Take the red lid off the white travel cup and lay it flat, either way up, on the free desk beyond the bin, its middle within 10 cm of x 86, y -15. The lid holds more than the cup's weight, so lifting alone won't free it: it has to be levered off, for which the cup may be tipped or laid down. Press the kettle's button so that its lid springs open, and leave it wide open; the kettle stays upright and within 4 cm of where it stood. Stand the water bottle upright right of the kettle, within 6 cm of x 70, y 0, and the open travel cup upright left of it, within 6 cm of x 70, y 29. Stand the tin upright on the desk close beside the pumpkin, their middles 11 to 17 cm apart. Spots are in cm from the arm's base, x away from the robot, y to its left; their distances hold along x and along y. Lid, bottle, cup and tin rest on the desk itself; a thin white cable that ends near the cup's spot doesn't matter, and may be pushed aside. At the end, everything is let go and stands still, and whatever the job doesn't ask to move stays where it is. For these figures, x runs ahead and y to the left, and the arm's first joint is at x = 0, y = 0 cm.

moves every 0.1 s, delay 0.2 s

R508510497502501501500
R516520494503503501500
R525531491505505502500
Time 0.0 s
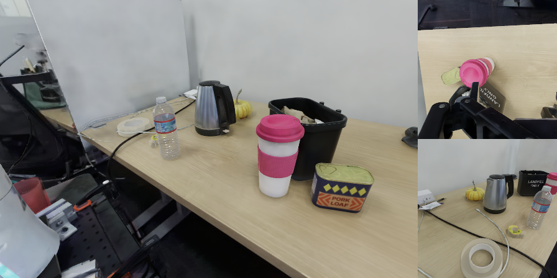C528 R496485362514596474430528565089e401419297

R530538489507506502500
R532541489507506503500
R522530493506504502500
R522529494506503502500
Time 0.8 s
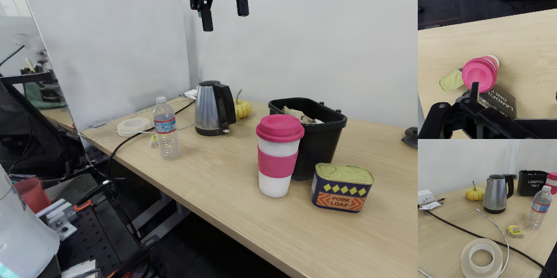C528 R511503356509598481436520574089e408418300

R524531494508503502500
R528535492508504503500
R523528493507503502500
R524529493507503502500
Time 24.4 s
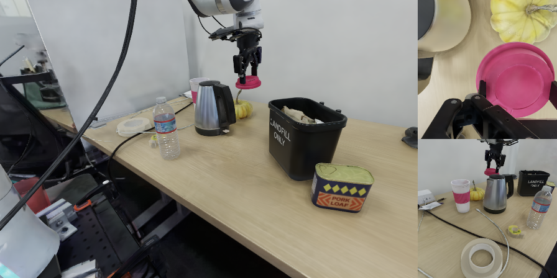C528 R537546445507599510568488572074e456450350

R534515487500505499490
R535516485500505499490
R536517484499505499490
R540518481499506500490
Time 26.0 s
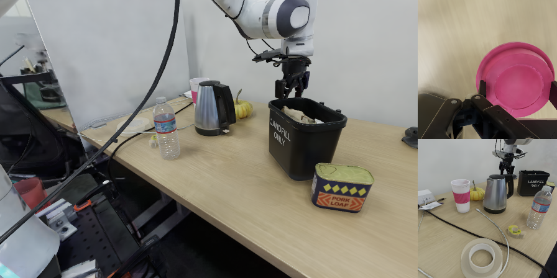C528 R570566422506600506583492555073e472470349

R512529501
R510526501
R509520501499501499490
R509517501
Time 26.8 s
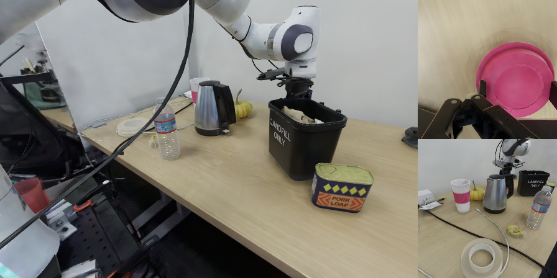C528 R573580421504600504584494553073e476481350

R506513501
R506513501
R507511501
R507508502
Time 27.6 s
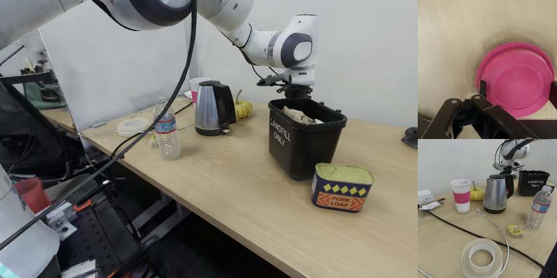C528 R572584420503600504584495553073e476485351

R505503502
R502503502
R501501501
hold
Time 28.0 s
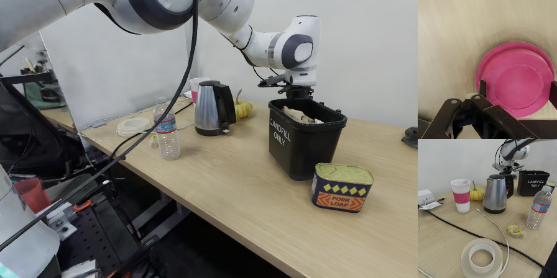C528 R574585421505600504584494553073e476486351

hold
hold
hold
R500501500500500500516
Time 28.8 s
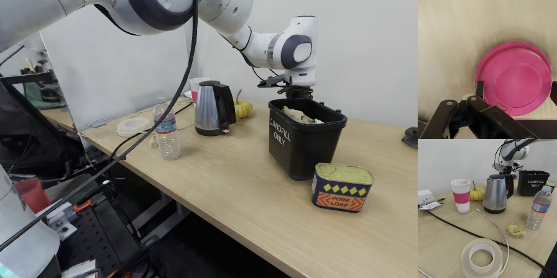C528 R575585421506600504584493553088e476487351

R499498500
R499497499
R499498499
R498498499
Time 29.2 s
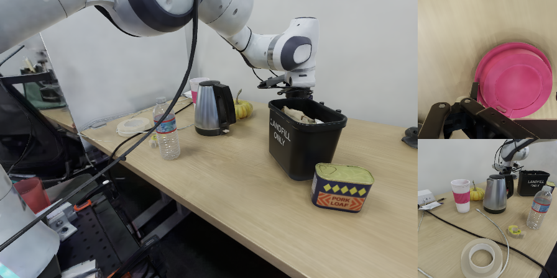C528 R575586421506600504585493553089e476487351

R498499498
R498499498
R499487499
R499474499
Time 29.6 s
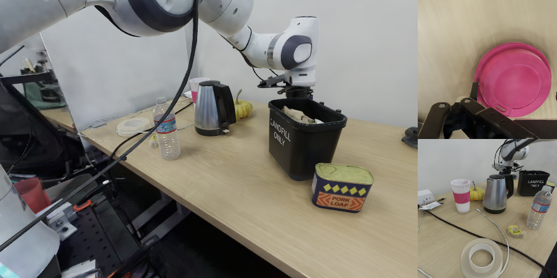C528 R575585421506600504585493553089e476487351

R499452499
R497434498
R489422495
R481418491
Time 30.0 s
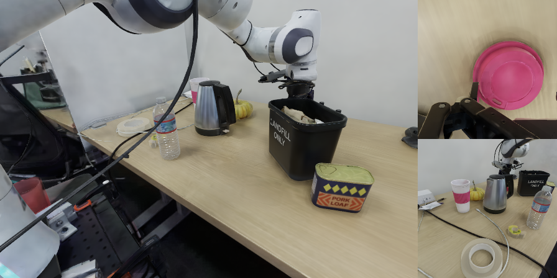C528 R575579422506600504585493553089e476484351

R465425486498497501500
R450434481498494502500
R440451478497492502500
R435465475497490503500
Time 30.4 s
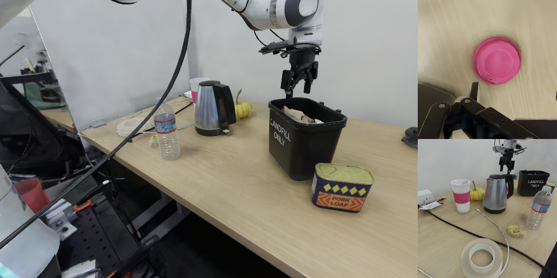C528 R573553422507600505584492554089e471469349

R435475473497489502500
R449485476498490501500
R450489477498490500471
R449491478499490499471
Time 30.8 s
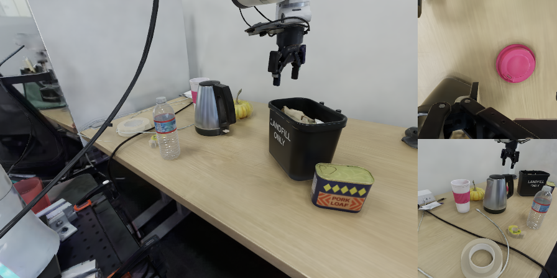C528 R559543419503600503580496559089e463453345

R445491478499489499474
R454492481499491498484
R453490480499490498494
R451489479499490497500
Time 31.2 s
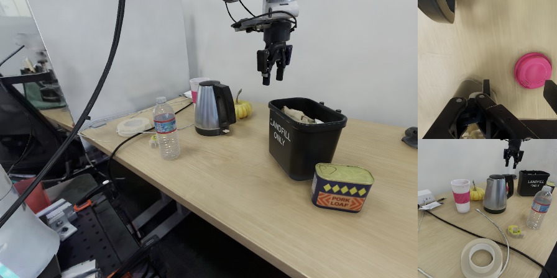C528 R549541416501600503577498564063e457444341

R447489477499489497500
R456491479499490497500
R455490479499490497500
R454490478499489497500
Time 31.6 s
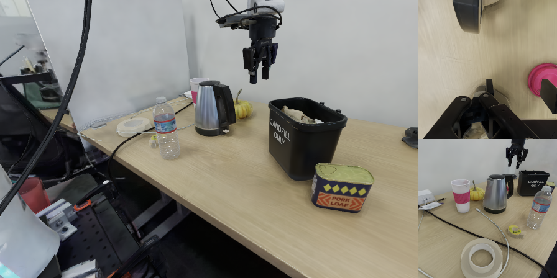C528 R537538413499600502573499568060e450436337

R450490477499489496500
R458492480499490496500
R456491479499490496500
R455491478499489496500
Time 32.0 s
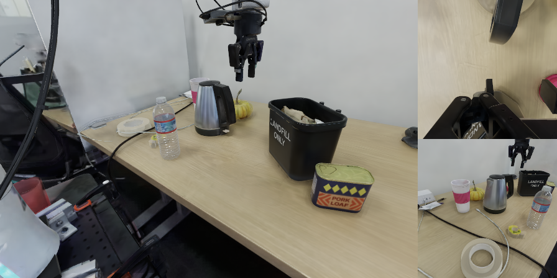C528 R526535410498600502569500572060e443430332

R451490477499489496500
R460493480499490496500
R459492479500490496500
R457492479500489496500
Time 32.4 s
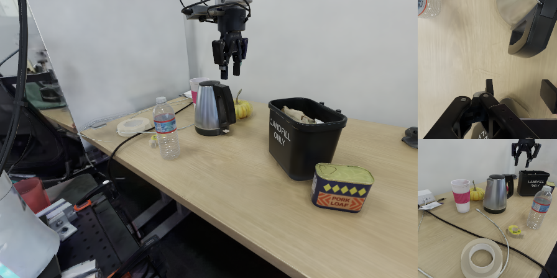C528 R513532407497600501564501577060e434425327

R452491477500489496500
R461493481500491496500
R458493480500490496500
R456495479500490496500
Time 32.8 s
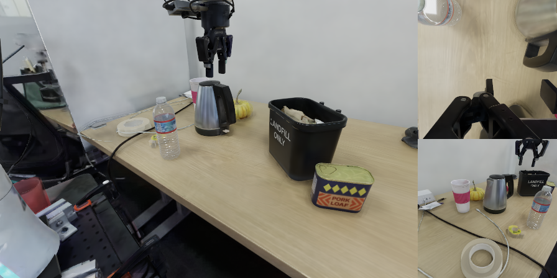C528 R503530404497600500559502581060e428422322

R451496478500489497500
R459497480500490497500
R458499480500492497500
R455502479501493497500
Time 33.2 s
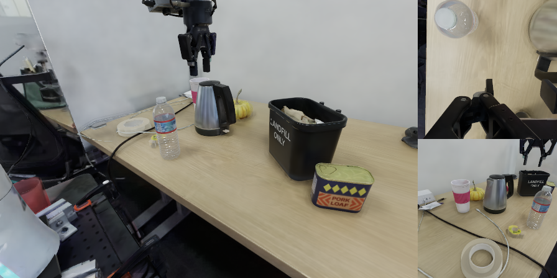C528 R492528401497600499554502584060e421420316

R452504479501493498500
R458504481501494498500
R463506483502496497500
R469507484502497497500
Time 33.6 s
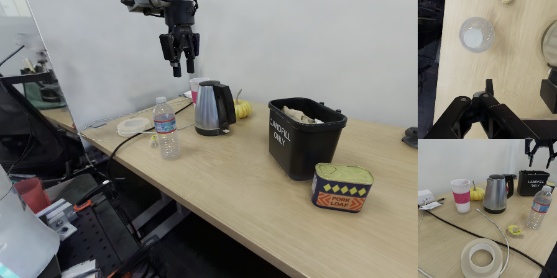C528 R481528398497600498549503587060e414419311

R473509486502498497500
R476509488502499497500
R479508489502499497500
R482507491502500497500
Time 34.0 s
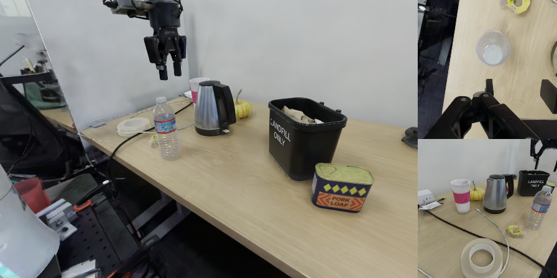C528 R473529395497600498547503588060e409418306

R484506492502500497500
R485506492502500496500
R486506493502500496500
R486506493502500496500
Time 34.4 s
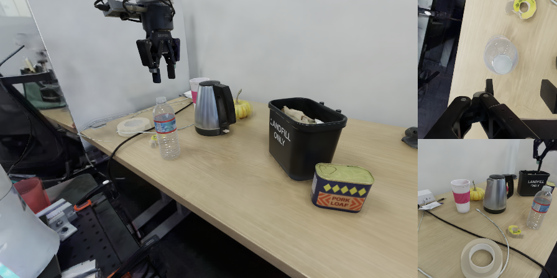C528 R469530394497600498547503588060e407418304

R489505493502500497500
R491504494502500497500
R494504495502500497500
R495504495502500497500
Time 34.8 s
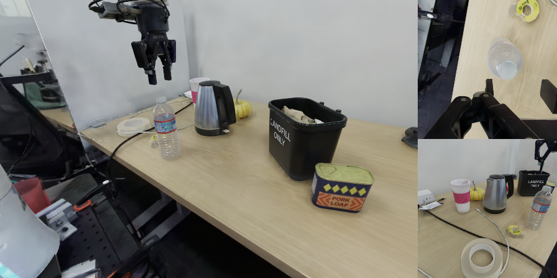C528 R466530393497600498547503588060e405418303

R495504496502499497500
R495504496502499497500
R495503496502499497500
R496501496
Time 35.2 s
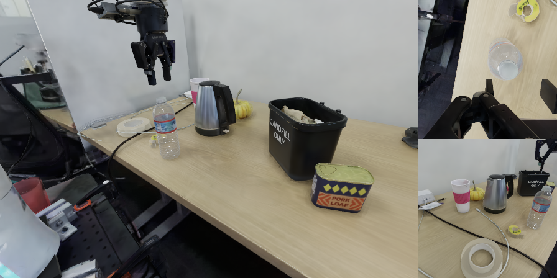C528 R466531393498600499547502588060e404418302

R498500497
hold
hold
R501500502
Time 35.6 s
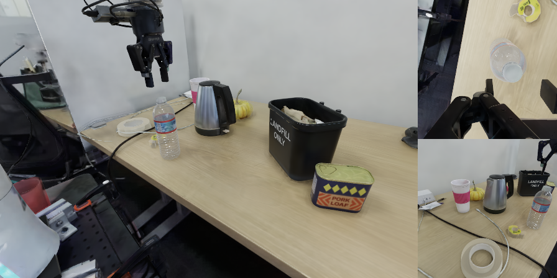C528 R465531392500600500546500589060e403419300

R501501502
R501501502
R501501502
R501501502
R501501502
R501501502
R501501502
R501501502
R501500502
R501499502
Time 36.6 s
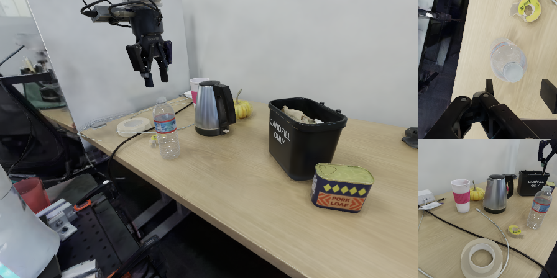C528 R465531391500600500546500589060e402419300

R501499502
R501499501
hold
hold
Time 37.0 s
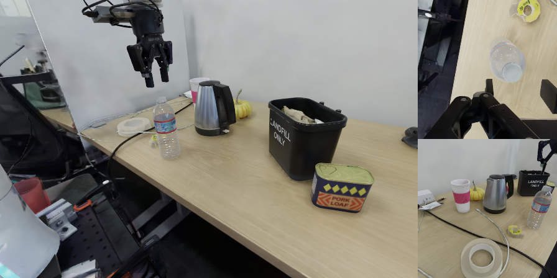C528 R465531392500600500546500589060e403419300

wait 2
R500509499
R500516500
R500520500
R499523499
R499521498
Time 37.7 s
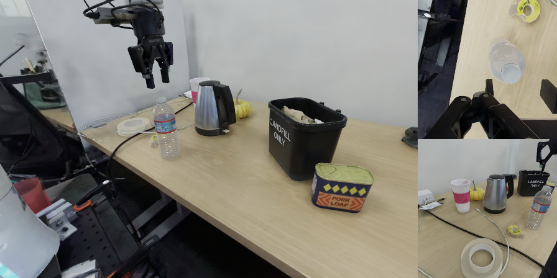C528 R465533393500600500546500589060e404418302

R498518497
R498515497500501499500
R498514497
R499513496
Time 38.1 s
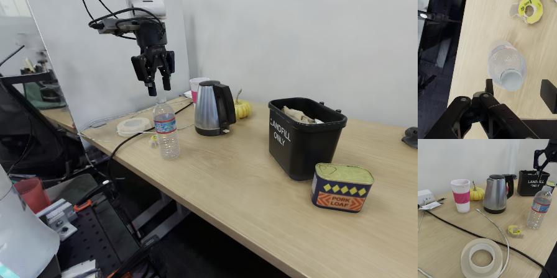C528 R465538393499600499546501589060e406418304

R499513496
R500511495
R500508495
R500505495
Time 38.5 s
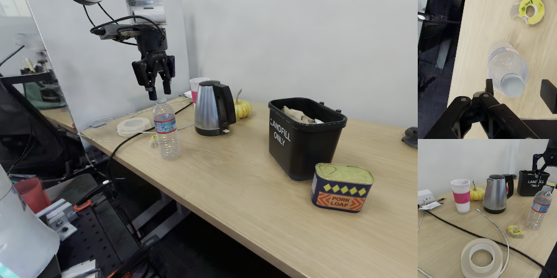C528 R465541393499600499547501588060e407418306

R500503495
R500503495
R500502495500500499460
R500501496500500499460
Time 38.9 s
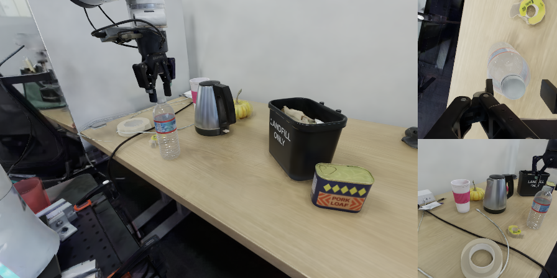C528 R465542393499600499547501588060e408418306

R500499497500500499460
R501498498500500499460
R501497498500500499463
R501497498500500499472
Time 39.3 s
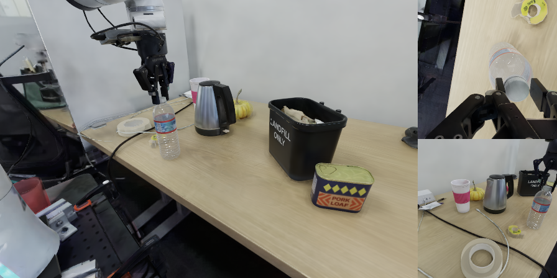C528 R464543393499600499547501588033e408418306

R501497498500500499472
R501497499500500499472
R502497499
R502497500
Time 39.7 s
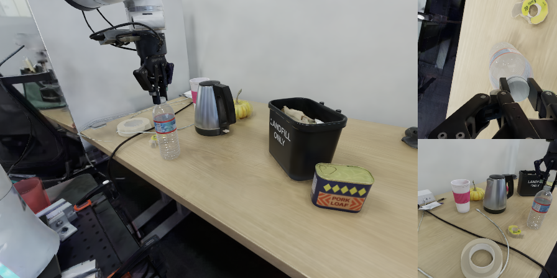C528 R464543392500600499547501588028e407418306

R502497501
R501497502
R501498502
R500498502
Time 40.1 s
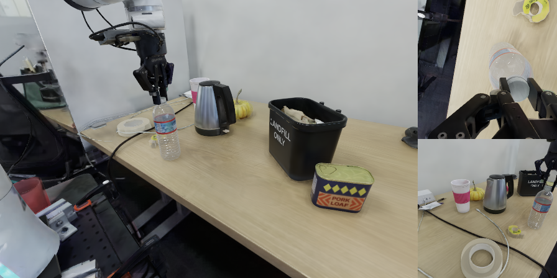C528 R465543392501600499547500588028e407418305

R500498502
R500499502
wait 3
R501487501
R502474501
R515467501
R528465499
R533471498
R541483497
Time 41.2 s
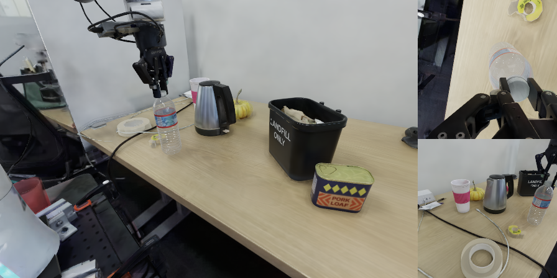C528 R466537393502600500547499588028e405418304

R545493497498498503490
R549500498498497504490
R539504500498497504490
R541506502498497504490
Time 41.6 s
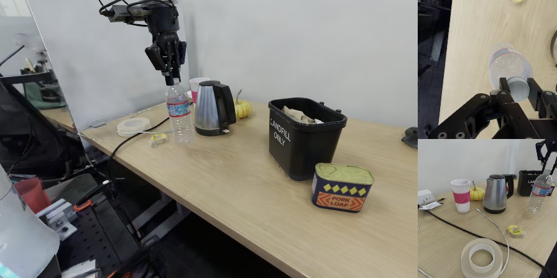C528 R477530392504600501549497587028e406418304

R543506502498497504490
R548505502498497503490
R540505502498497503490
R542505502498497503490
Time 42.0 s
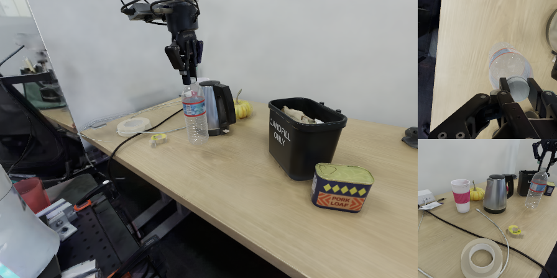C528 R489531391503600501550497587028e412418308

R544506503498496504490
R549505503498496504490
R541506503498497503490
R543507507498497503490
